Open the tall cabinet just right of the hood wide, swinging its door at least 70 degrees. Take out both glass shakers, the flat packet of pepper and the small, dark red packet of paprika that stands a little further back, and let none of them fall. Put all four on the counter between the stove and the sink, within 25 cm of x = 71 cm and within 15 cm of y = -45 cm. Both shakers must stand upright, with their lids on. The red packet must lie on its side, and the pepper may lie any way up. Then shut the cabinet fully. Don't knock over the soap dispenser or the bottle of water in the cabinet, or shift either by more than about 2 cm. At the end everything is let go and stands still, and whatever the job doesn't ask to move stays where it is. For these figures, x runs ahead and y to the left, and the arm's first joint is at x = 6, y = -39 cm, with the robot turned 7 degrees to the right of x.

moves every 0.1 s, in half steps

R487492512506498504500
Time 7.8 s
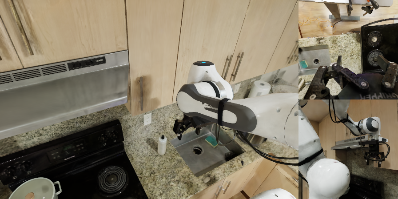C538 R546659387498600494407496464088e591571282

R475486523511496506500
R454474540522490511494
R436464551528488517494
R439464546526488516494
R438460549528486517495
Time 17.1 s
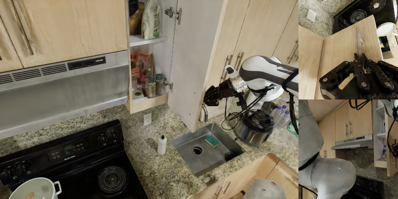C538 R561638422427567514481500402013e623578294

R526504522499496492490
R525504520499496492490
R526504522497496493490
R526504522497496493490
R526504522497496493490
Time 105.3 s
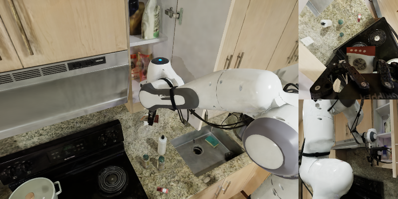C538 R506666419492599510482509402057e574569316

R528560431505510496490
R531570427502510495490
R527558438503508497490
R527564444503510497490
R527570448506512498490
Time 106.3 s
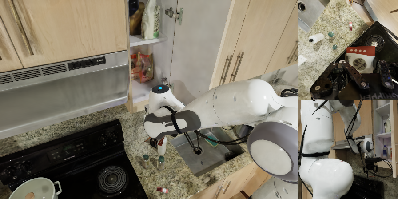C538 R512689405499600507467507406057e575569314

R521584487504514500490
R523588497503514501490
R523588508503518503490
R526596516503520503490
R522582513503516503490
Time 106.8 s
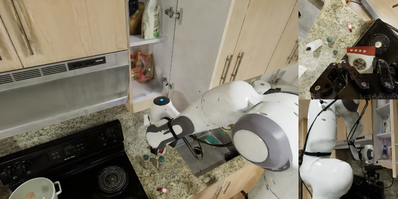C538 R514704405499600507456506410057e570571322

R522584517503518503490
R521586520504518505490
R521592526504522505490
R519578520504518505490
R518580523502518506490
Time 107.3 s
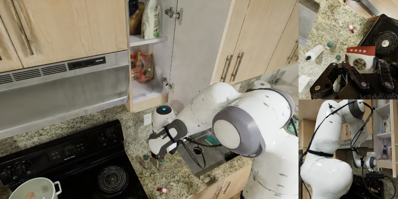C538 R518721408498600507445505417057e564576333

R515582526502520506490
R513588533502522506490
R512574530504518505490
R513580532504520505490
R513584532502520506490
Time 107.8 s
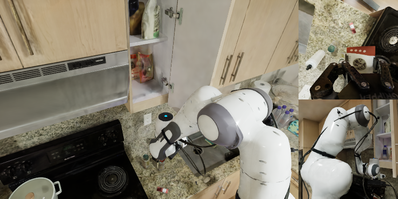C538 R520735413497600507435503424057e559583344

R515590533502522506490
R514576529504518505490
R514580529504518505490
R513582527503520503490
R515590526504522505490
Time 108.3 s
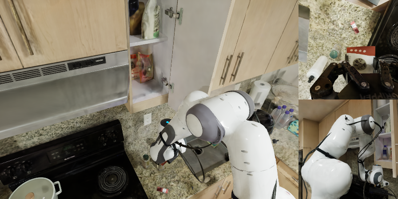C538 R522748417496600507427502432057e555592354

R513574523503518503490
R515580522505516502490
R515582522505516502490
R518588523505518502490
R516574519505514502490
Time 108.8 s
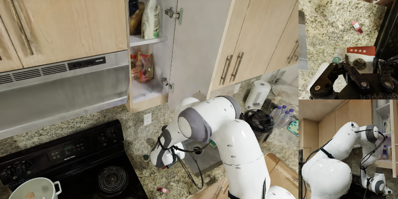C538 R525765420497600507419501441057e551605363

R520578518505514502490
R522582517507514501490
R524588516507514501490
R519574514506512500490
R521578515506512500490
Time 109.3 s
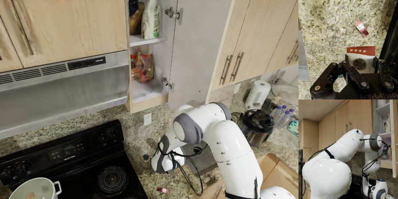C538 R528778421497600508415502447057e549616370

R524580516508512499490
R528588517508512499490
R527574515508510499490
R528578517509510496490
R529580519509510496490
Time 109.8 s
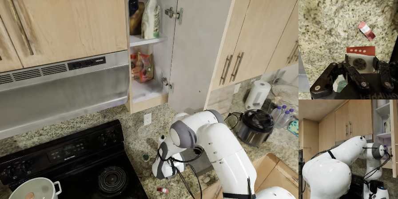C538 R531794422498600508411502454057e548630374

R530586520509510496490
R525566518509508496490
R520564518509504496490
R516558517509502496490
R513554516509500496490
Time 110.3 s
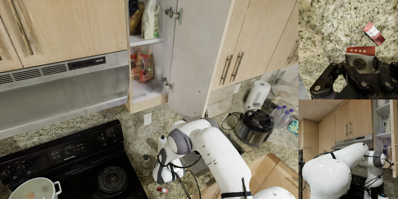C538 R533808422500600508409503458057e547643376

R513542516509500496490
R512536514509498496490
R510528515507498497490
R510522515507498497490
R510518515507498497490
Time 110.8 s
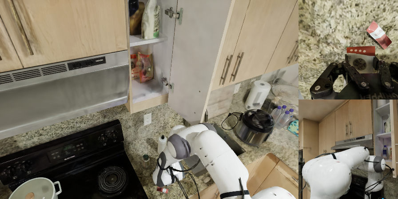C538 R533814423500600509409503459057e547650376

R512516513507498497490
R513516510507498497490
R513516510507498497490
R513512510507498497490
R513506510507498497490
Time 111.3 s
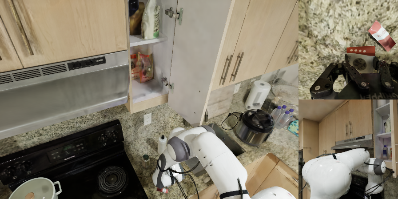C538 R533818423500600509409503459057e547654376

R513502510507498497490
R513498510507498497490
R513496510507498497490
R513496510507498497521
R513496510507498497521
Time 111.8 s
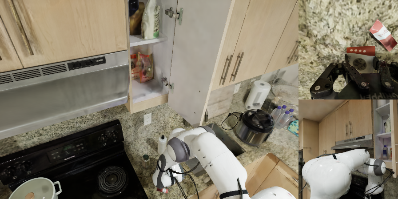C538 R534819424499599510409504459059e547655376

R511496506506498498521
R510496503503498497515
R504496499501498497506
R503496497
R500496496
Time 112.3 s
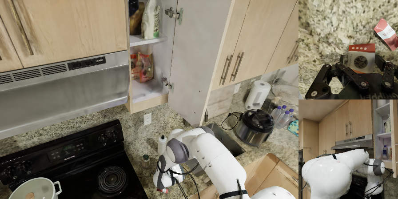C538 R535819425501599512409506458077e546655376

R502496495
R503496497
R503496497
R501496497
R501496497
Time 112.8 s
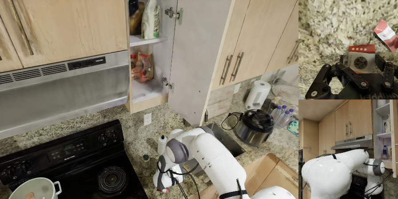C538 R535819424501599512409506458077e546655376

R500496500
R500496500
R500496500
R500496500
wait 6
R500476500
R498452501
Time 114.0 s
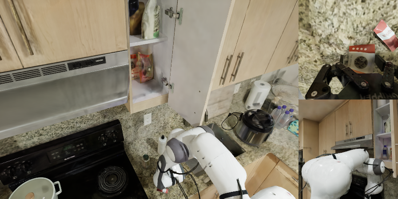C538 R535818424501599512409506458077e546653376

R496408495501496502500
R493372488501492502500
R488344475499484503500
R484328459499478503500
R480322450497472503500
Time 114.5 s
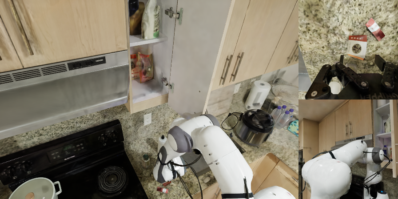C538 R533797424499599513412506453077e547634374

R486368454497478503500
R487370451497478503500
R489368451497476503500
R485352452497472503500
R483336451498470505495
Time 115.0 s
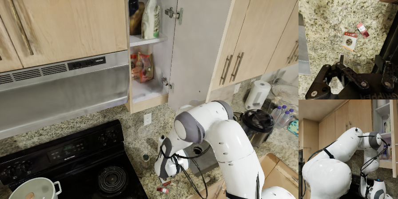C538 R530773418495599514419504441077e551610367

R484326448497468503495
R489322446497470503500
R496322446496472501500
R503324443496474501500
R509324442498476501500
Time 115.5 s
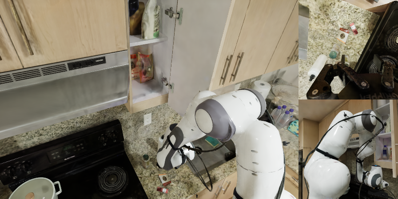C538 R526743410490599511430501428072e562586349

R519326441498478501500
R526328440500482500500
R532330440500486500500
R536330438503488501500
R539330435503490501500
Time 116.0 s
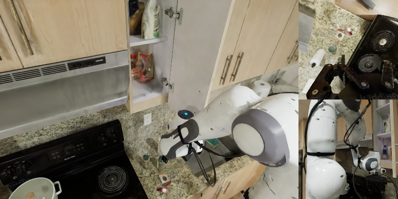C538 R531714400488599509438499422072e573571320

R542332434503492501500
R546334432503496501495
R551336432505498502495
R553336434505500502495
R553338434506500504500
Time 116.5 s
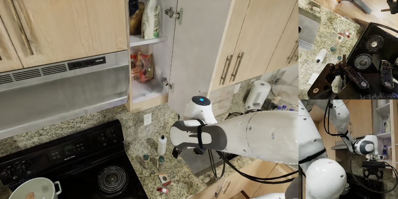C538 R539690390488599509440500420067e581570286

R558338440507500506500
R568340449507500508500
R589352480511498511500
R606364507514496514500
R605396536515496516500
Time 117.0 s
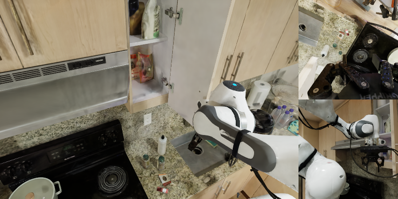C538 R553663382480597514440499420067e591582257

R597424554515494516500
R588446564512494514500
R566460558507496508500
R565468571507496508500
R566474584510496509500
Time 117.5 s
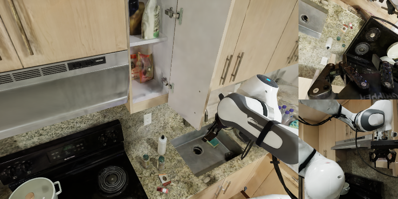C538 R566656388469593521443499418067e593584256

R575478597511496511500
R566482585508496510500
R564482591508496510500
R560482597509496512500
R561480605510496515500
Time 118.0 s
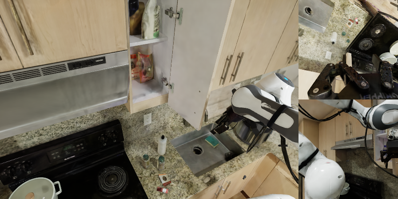C538 R577655399461588526445500416067e596579264

R550482592509496512500
R536484602506494510500
R522484610506492510500
R513484609506492509500
R501488605504492505500
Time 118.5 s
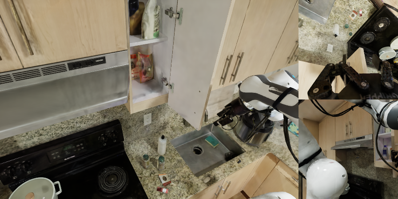C538 R582653410453584528449499414067e600575275

R493492595503492501500
R489492586502494499500
R489492575
R493490568502498499500
R496490560504498499500
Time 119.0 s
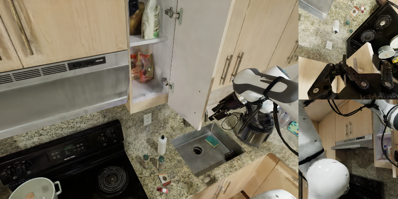C538 R578654419450583526453499412067e600571286

R496488555
R497490553503498497500
R495490552
R495490552501498497500
R498490548
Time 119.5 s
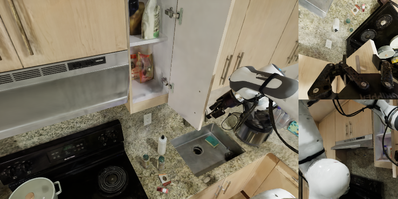C538 R576654422449582525455499411067e599570290

R503490544
R505490539
R508490536
R506492530
R504494522
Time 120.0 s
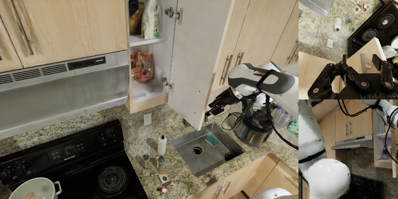C538 R576653426450583526455500411067e599570293

R503498512
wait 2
R500498494
R498498494
R498498494
R498498494
R498498494
R498498494
R498498494
R498498494
R498498494
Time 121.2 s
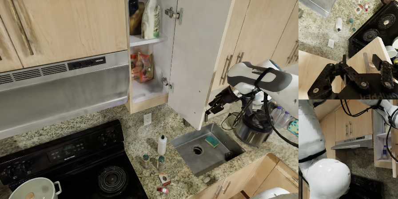C538 R576653428450583526455501411067e598569295

R498500494
R498500494
R500502496
R500504496
R501504497
hold
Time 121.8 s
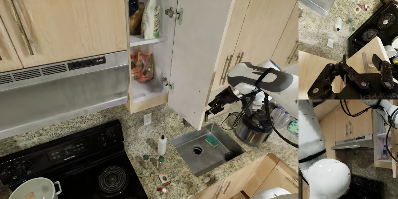C538 R576653427450583525455500411067e598570295

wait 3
R491500499
R480500499
R470500499501502502500
R461498499
R449498492501508502500
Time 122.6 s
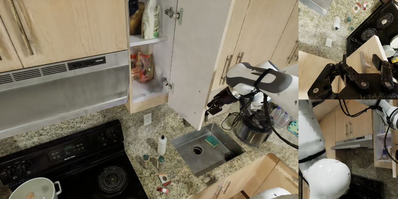C538 R573653426449582524456499410067e599570294

R444498484503512501500
R428498471503516501500
R415498461503518503500
R413498455503520503500
R410498458503520503500
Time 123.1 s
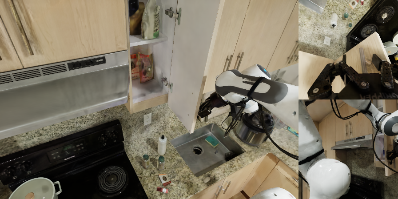C538 R560653421450582528450500413067e599571287

R410498463504522505500
R409498467504524505500
R431498478503520503500
R427500484503520503500
R422498493503520503500
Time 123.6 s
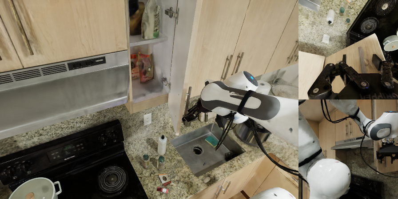C538 R545653415452580535442500419067e598572281

R410500497504522505500
R424500498503518503500
R421500506503518503500
R418502516503518503500
R408502522503520503500
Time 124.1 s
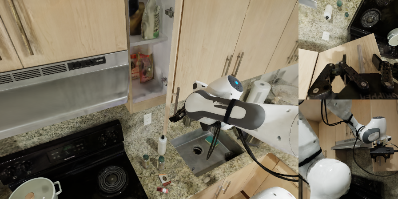C538 R531652414454579541434501425067e596572281

R423508522501518504500
R418508533501518504500
R414504543501518504500
R403502554501520504500
R419502550501516504500
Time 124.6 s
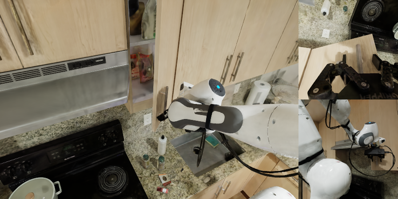C538 R517652417457577547427501431067e590570286

R418502559501516502500
R421504571501518502500
R422502574503518501500
R423504578503518501500
R428506578503518501500
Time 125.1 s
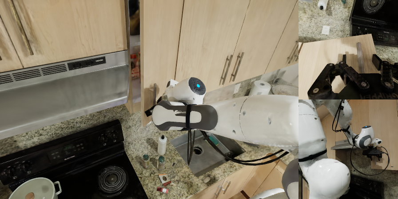C538 R505652424460576551421500438067e581568295

R438506572503514501500
R447504566501512502500
R453504560501510504500
R459502553501510504500
R463502547501508504500
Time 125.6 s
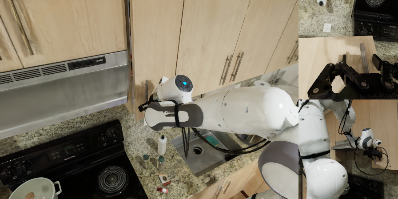C538 R499652432463575554417501444067e575568303

R469502536501506502500
R472500533501506502500
R472500533503506503500
R472500533503506503500
R470500533501506504500
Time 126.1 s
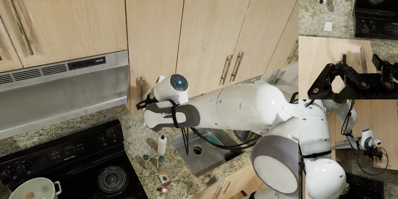C538 R497652435465575556416501446067e574568307

R471502531
R474500527
R477502524
R480502519
R481500516
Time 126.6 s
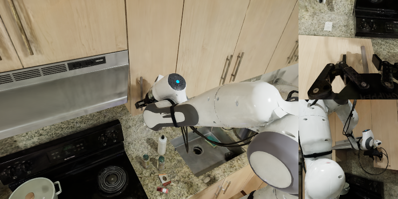C538 R495653437466575556415501447067e573569309

R483500516
R483500516
R484502515
R487502512
R494502507
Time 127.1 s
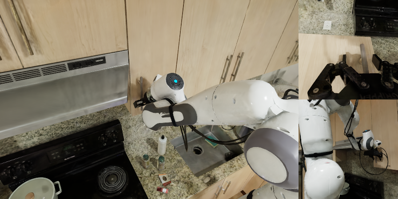C538 R493653439465574557415500448067e572569311

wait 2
R501498497
R503498497
R503498497
R503498497
R503498497
R503498497
R503498497
R503498497
R512482482
R521468466
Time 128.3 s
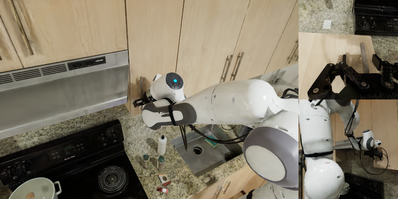C538 R493652439465574557415500448067e572569312

R536442440
R551424413
R553424408
R552434408
R539462431
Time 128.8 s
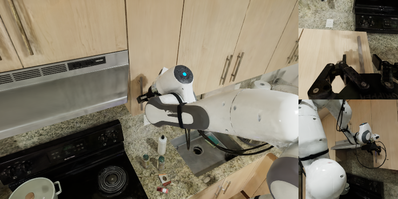C538 R498639431465573559414501449067e576568296

R526490453
R515508473
R509516484496496500500
R504516488494496500500
R502514488496496500500
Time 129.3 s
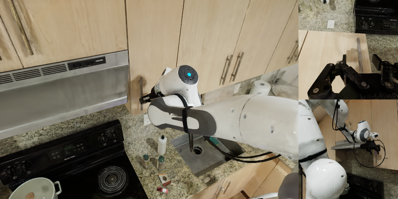C538 R502636426466573559414501449067e578569289

R501510491
R499506492
R500502496
hold
hold
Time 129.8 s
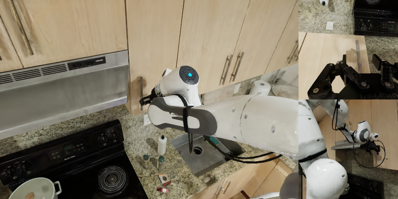C538 R501638425465574557415501447067e579569289

hold
hold
hold
hold
hold
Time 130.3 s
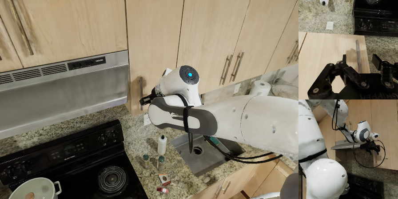C538 R502637425465574557415501447067e579569289

hold
hold
hold
hold
hold
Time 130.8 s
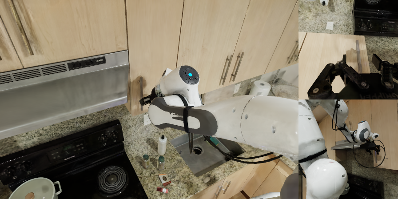C538 R502638425465574557415501447067e579569289

hold
hold
hold
